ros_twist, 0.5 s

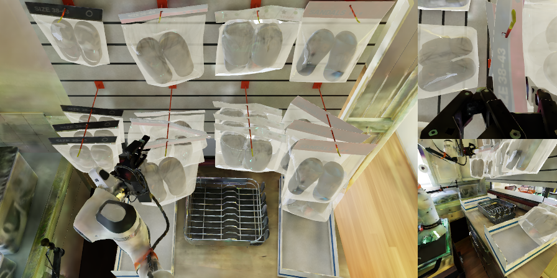R 584 222 659, 92 -39 0, 0 -1 -100, 41. Camera -16 2 1504, 59 2 -80, 3 -100 0

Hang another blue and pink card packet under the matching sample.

twist: {linear: {x: 0.036, y: 0.001, z: 0.000}, angular: {x: 0.00, y: 0.01, z: 0.04}}
gripper: {position: 0.001}
